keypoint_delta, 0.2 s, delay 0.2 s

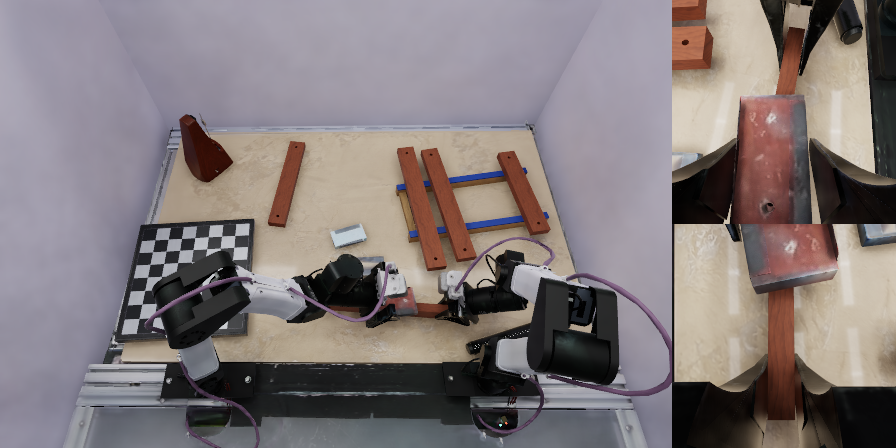R 213 936 309, -83 55 8, 9 -1 100, 20. L 105 897 320, 89 44 10, 9 2 -100, 63. Camera 963, -3 86 51, 100 3 0

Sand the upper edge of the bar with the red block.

R500500500502500520498500480 L512510504492507537501509455
